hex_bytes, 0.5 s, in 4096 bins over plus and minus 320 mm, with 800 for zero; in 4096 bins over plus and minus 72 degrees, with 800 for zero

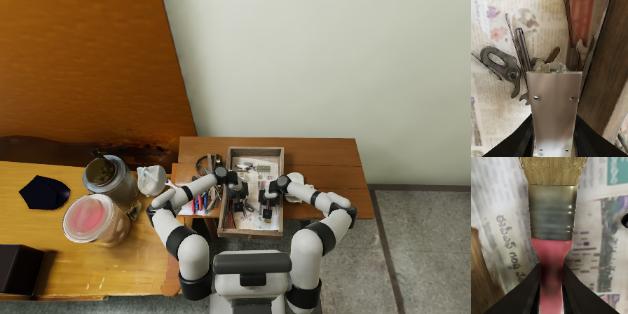R 139 1255 493, 9 99 -4, -98 10 17, 17. L -27 1180 501, -5 100 -3, -100 -5 -6, 31. Camera 1278, -2 85 53, 100 3 0

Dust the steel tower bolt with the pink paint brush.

7F37EF5987D97BB87AFFF7DD811662B48946642FFF
